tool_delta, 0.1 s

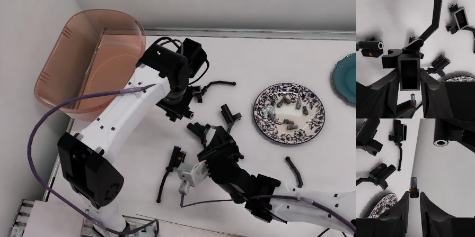R -8 720 279, -42 34 84, -11 -94 33, 14. L -110 689 348, -27 94 22, 48 -7 87, 28. Camera 876, -15 90 42, 99 16 0

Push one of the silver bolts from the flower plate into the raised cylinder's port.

R515536507485493494486 L500500500500500500472
